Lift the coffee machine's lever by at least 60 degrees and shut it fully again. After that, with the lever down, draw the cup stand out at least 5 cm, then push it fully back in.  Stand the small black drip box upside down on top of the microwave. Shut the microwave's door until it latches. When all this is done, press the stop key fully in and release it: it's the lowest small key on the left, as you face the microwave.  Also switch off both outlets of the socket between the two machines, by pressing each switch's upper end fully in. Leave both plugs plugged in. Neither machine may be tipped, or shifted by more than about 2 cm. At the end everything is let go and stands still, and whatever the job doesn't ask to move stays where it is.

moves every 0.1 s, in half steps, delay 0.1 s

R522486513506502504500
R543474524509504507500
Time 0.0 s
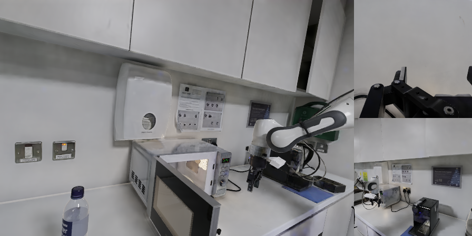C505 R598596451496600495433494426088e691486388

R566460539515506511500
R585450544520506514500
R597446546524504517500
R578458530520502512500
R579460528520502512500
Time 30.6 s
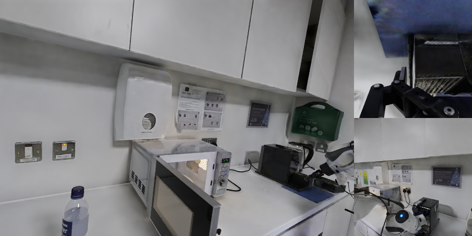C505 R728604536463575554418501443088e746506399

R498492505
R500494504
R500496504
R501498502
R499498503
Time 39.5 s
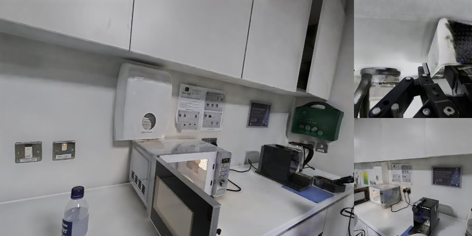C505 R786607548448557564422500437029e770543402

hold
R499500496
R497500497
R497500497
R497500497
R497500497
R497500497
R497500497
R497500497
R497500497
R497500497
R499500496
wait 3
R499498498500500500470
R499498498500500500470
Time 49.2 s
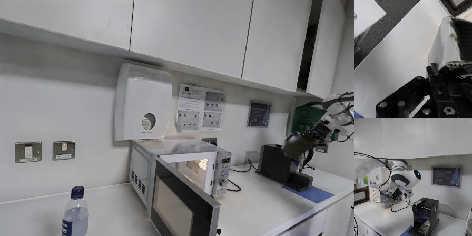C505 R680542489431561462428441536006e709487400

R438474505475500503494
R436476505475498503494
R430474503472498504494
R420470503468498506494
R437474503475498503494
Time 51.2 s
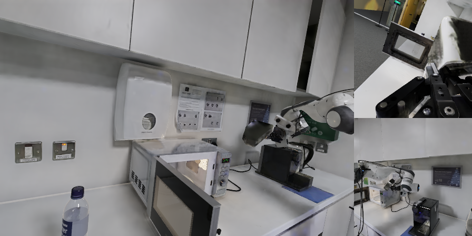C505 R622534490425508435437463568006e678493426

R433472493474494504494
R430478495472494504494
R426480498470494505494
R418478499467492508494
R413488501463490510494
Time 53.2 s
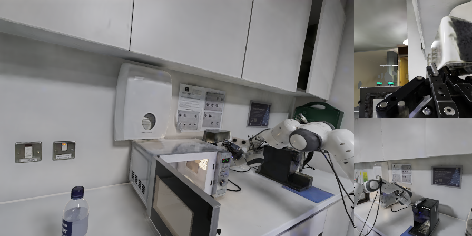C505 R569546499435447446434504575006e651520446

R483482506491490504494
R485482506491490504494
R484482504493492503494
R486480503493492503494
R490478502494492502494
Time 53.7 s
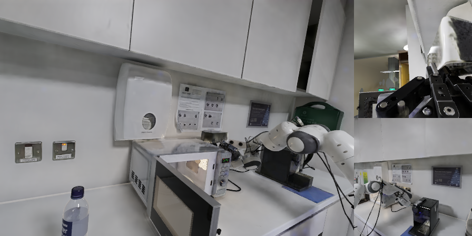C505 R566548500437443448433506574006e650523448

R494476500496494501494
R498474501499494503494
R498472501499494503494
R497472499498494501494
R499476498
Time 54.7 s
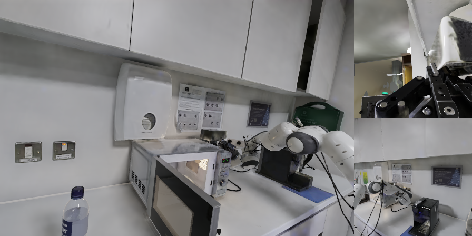C505 R565546501439441447430507572006e650524449

R500498496
R500498496
hold
hold
R501504497
R501504497
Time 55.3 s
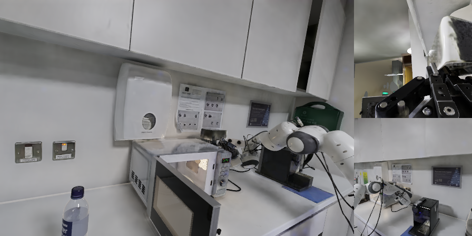C505 R565545501440441447430506572006e650524449

R499504498
hold
hold
hold
hold
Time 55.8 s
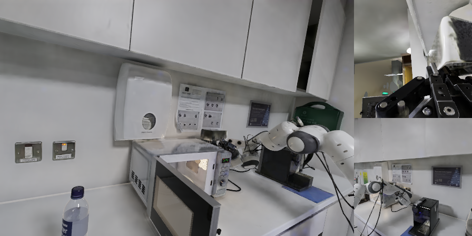C505 R566545501439441447431507572006e650524449

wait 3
R500506500
R500512500
R498516501
R498520501
R500524500
R501526502
R501530504
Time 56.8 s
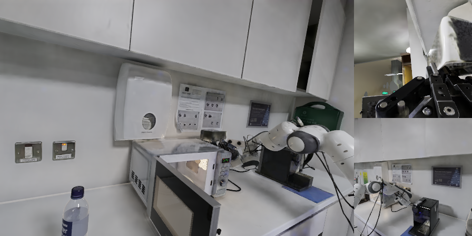C505 R565547500438441447431509572006e650524449

R500532504
R500532504
R501534504
R501534504
R502532506
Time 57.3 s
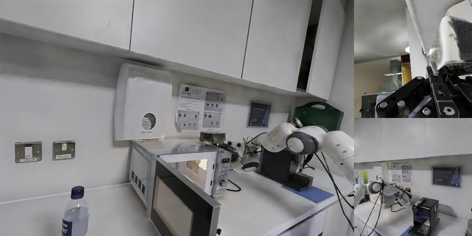C505 R565550500438442448431509572006e650525449

R502532506504498505494
R502532506504498505494
R501530504504498505494
R501530504504498505494
R503530503504498505494
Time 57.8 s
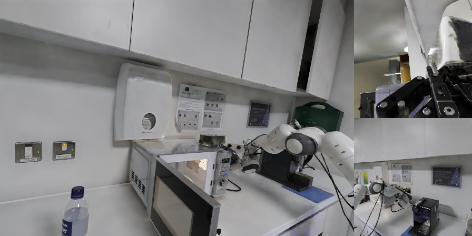C505 R565553500437442449432510573006e650526450

R503530503504496505494
R504532505504496505494
R500500500500500500494
hold
hold
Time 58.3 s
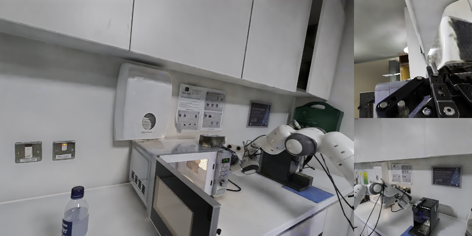C505 R565554500437441449432509573006e650527450

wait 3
R500500500500500500515
R500500500500500500515
R500500500500500500515
R500500500500500500512
hold
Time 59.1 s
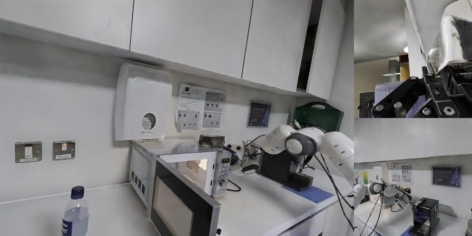C505 R565554500437441449432509573020e650526450

hold
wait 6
R508516510508502499500
R513530518518502497500
R522544536528504494496
R529552553534502489500
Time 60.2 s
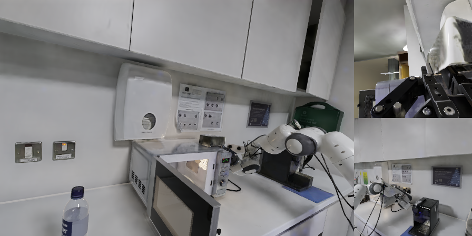C505 R566555501436443448433508574020e650527451

R530552574536500482489
R530548585536498478493
R522524586535494474488
R512502583534492472493
R496472562530490471491
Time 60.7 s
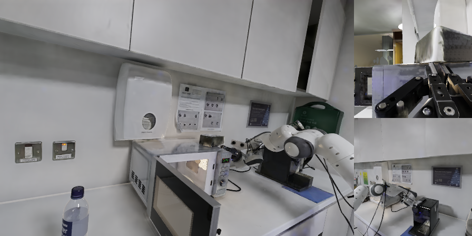C505 R573558515428461443437502578006e654530456

R483450541527488470500
R465448509522488474500
R455450487519490476500
R445472468513492482500
R440492455508494486500
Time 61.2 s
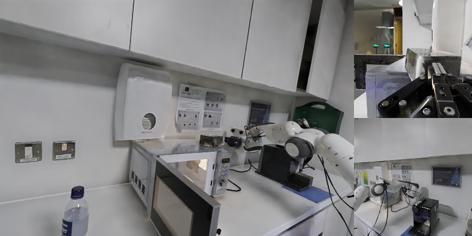C505 R571547522425479437436499577000e657530457

R436506445503494490500
R436514443500496494500
R439514440
R441512441
R446508442
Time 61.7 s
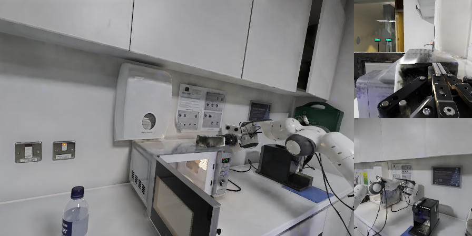C505 R561546514425484435434501575000e654526453

R451506446
R460506451
R473506463
R477506468
R480506471
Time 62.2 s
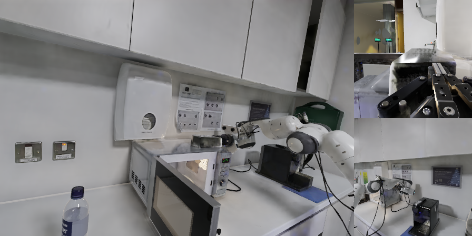C505 R554546508425484435434501575000e651523449

R479506472
R476506471
R476506471
R476506471
R479506474
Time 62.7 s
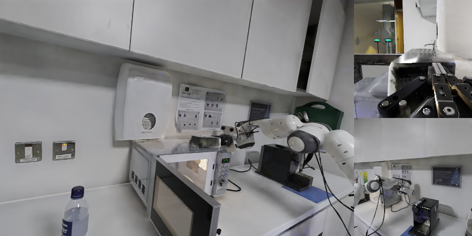C505 R551546506425484436435502576000e650522447

R484506476
R488508481
R491508482
R492508484
R492506484
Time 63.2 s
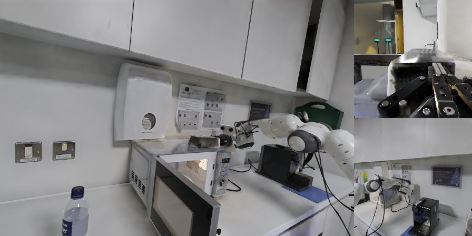C505 R550546504425484436435502576000e650521446

R491506486
R495504491
R499502496
hold
hold
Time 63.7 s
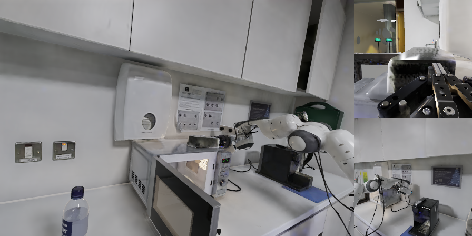C505 R549547502426484435434501575000e649521446

hold
hold
hold
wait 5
R523498515506500500500
R548496531513500501500
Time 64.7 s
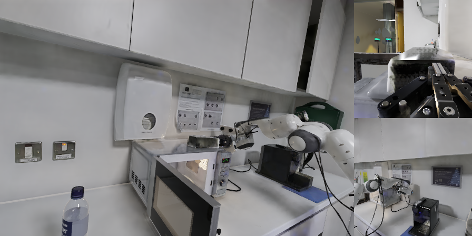C505 R549547503425484435434500575000e650520445

R571486522527504503500
R586476508537504503500
R577466471546504504500
R561458440549504505500
R545458416549506505500
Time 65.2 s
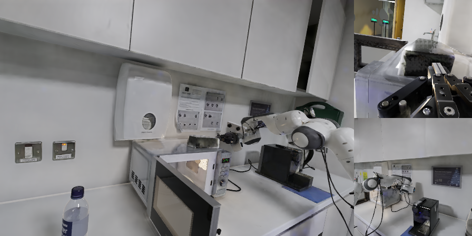C505 R561546505424498435436485576000e654514443

R532462404549508505500
R531464401550510507500
R533464402550510507500
R535464401550510507500
R538464402550508507500
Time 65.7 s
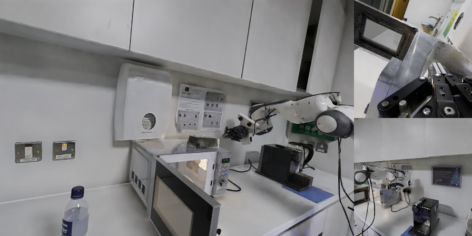C505 R567540491422519441439459568000e665497425

R534464399550506507500
R531464396550506507500
R523466393552504506500
R517468388552500506500
R513472416538500505500
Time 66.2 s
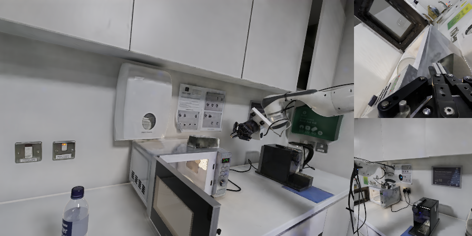C505 R572536475420537452441439552000e687487408

R505476419536498505500
R500480423539498502500
R495486438533498502500
R488484430534496500500
R484484425536494499500
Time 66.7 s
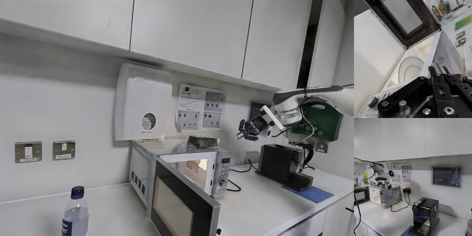C505 R573534459421547460440428535000e703486397

R482486432533494498500
R474486426533492498500
R467490425531490497500
R463492426530490495500
R458496424530488495500
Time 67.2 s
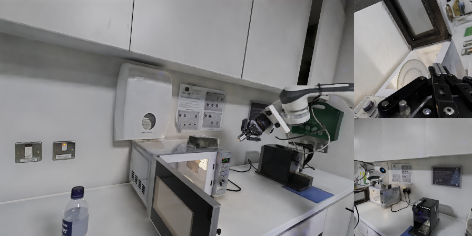C505 R570535444425557465436425514000e710487391

R454496424529488493500
R451496422529488491500
R449496423529490491500
R448494421527490492500
R447494422527490492500
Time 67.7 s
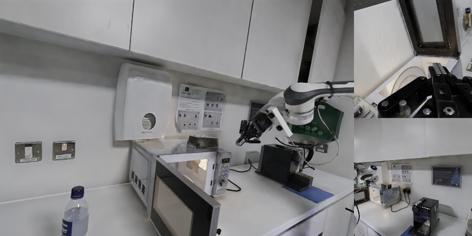C505 R563537428432567471432427491000e710488387

R446494420525490493500
R444492421524490491500
R440492420524490491500
R433490421524490491500
R429492420524490491500
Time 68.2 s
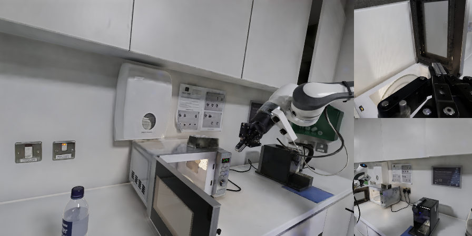C505 R557539411439576478430435470000e708487384

R425494422524490491500
R423496422524490491500
R422498420524490491500
R421498421522490491500
R421498421522490491500
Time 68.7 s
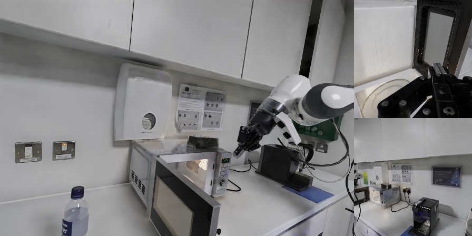C505 R550541395446583489431448450000e703487383

R419496424522490490500
R420496426522490490500
R419498424522490490500
R421500423521492488500
R423500422520492486500
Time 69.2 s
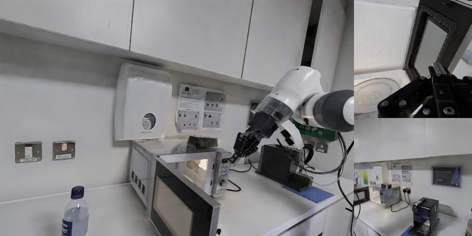C505 R541542379450587501435463433000e693486382

R435494448511496489500
R428494452509496490500
R423496455511496489500
R415500445513496489500
R425500454507498491500
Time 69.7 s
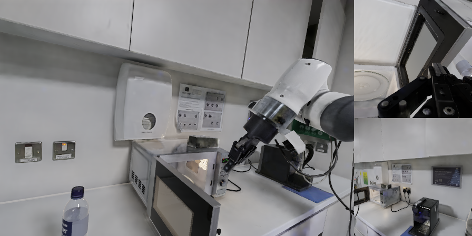C505 R534544367454588512439479423000e681487385

R415502456505498490500
R409504458505498490500
R398508451509498490500
R412508461503500490500
R408520462501502491500
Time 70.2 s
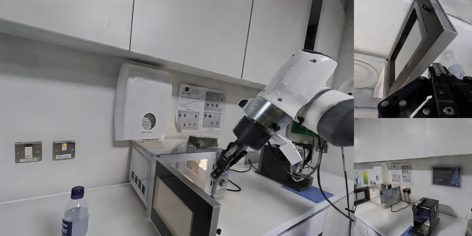C505 R523545358456587521445492417000e664491389

R406528467503502490500
R407530469505502490500
R423556478501504491500
R441578492497508493500
R458568508495510493500
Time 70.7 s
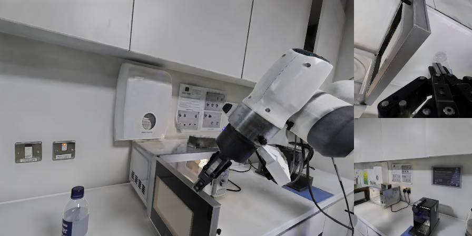C505 R512551349458587525450501414000e647499389

R490560530495512498500
R516550541494514502500
R523540545495514504500
R549526561498516505500
R566510573500518506500
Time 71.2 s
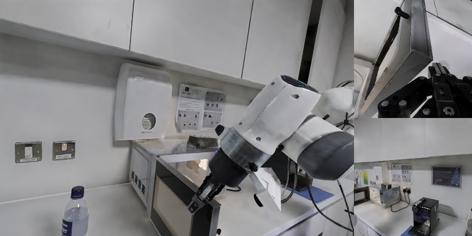C505 R512563350459588526449502414000e646500389

R585498581500518506500
R574496570500518504500
R577496573500520504500
R578498575500520506500
R582498580499522509500
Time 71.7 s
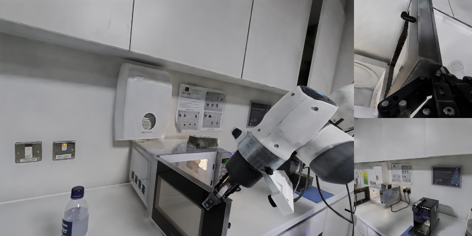C505 R523563358458585532446504416000e658493389

R567498569498520507500
R568496572499520509500
R567496575500520511500
R570494582498522511500
R556494568497520510500
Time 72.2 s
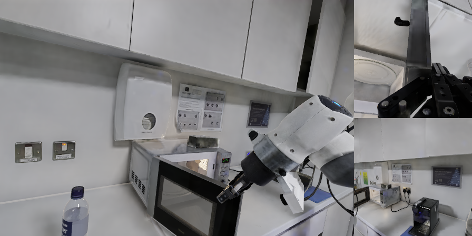C505 R535564369456582538441506420000e673488386

R555494571497520510500
R555494575498520511500
R556492584499520513500
R544492569498518511500
R542492572498518511500
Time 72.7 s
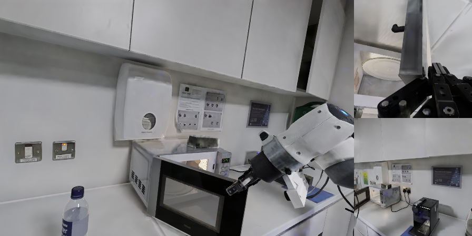C505 R545564382456578545435506425000e686486383

R540494577500518511500
R542494587501518513500
R531494570500516511500
R525490576501516513500
R521486582503516514500
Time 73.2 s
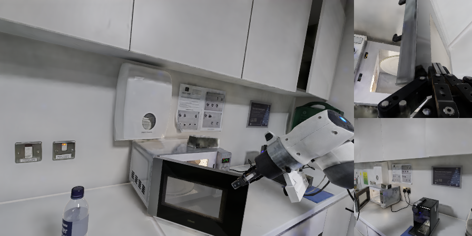C505 R553565395456575550430506429000e695487380

R521486595504518516500
R514486576503514514500
R511486579503516514500
R506484583503516514500
R505484597504516516500
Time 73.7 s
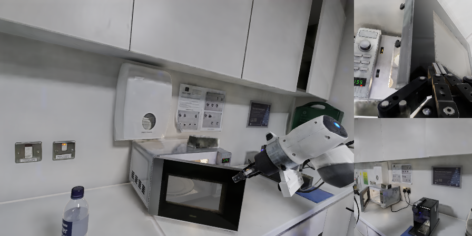C505 R558565408456570556425506434000e699487378

R500484579501514515500
R497486582503514514500
R494484586503516514500
R490484596504516516500
R489484579502514512500
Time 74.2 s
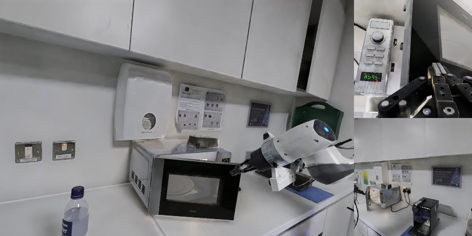C505 R559564423456565562421505439000e699487377

R482486582501514513500
R475488587501512513500
R469490593501512513500
R469492580498510511500
R463492572497510510500
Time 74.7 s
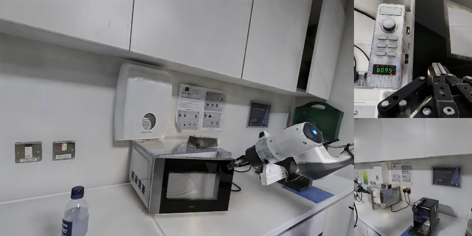C505 R560564437457561567418505443000e697487376

R459488565497508510500
R456486560495508510500
R455486556495508508500
R457488551495506508500
R460488545495506508500
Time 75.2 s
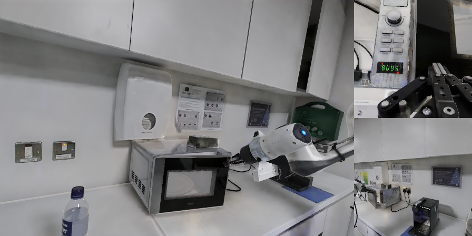C505 R559564446458559569416504445000e692487379

R463488542495506508500
R464486540495506508500
R464486540495506508500
R464486540495506510500
R467486536495506508500
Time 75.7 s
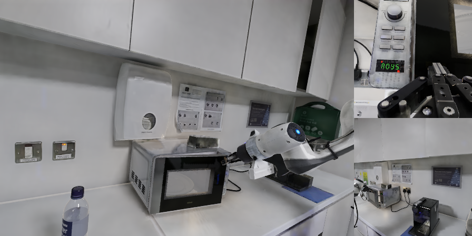C505 R557564450458559569416504446000e690486381

R469488531495506508500
R471486526495506508500
R473486523497506508500
R472486521497506508500
R472486521497506508500
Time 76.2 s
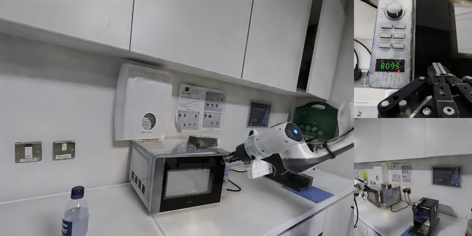C505 R557564451458559569416504446000e689486382

R476488520496504506500
R482494513
R490498506
R495500498
R500500494
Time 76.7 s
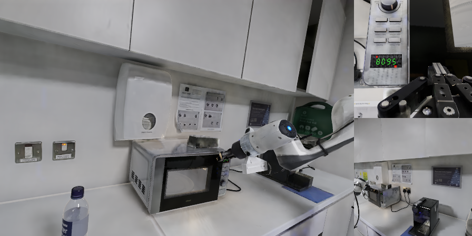C505 R553562455458559569415500448000e686486385

R504500494
R505498496
R506498500
R506498500
R506498500
R506498500
R506498500
R506498500
R506498500
R506500500
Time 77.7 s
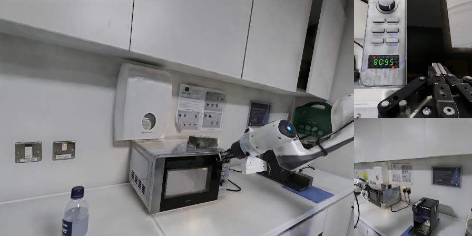C505 R552562454458559569415500448000e686486385

R506500500
R506502500
R504502499
hold
hold
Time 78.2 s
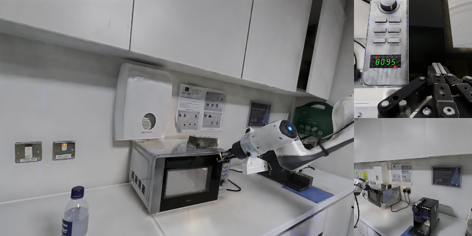C505 R553562454458559569415500448000e686486384

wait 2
R494500507
R490500514
R490500512
R485500516
R479500519
R479500517
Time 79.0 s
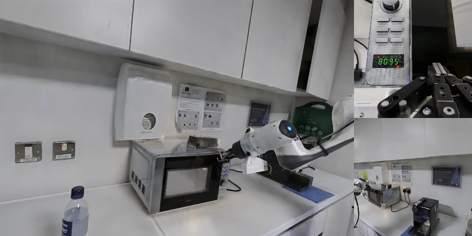C505 R554562455459559570414500449000e686486384

R474500523
R470498529
R470498527
R467498532
R465498537
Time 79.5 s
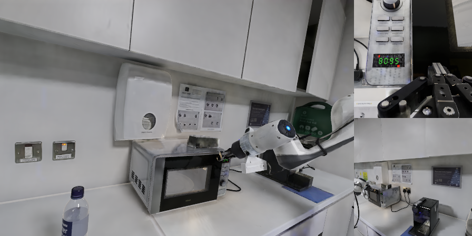C505 R554562456459559570414500449000e686486385

R467498536
R464496540
R463496544
R464496541
R462494547
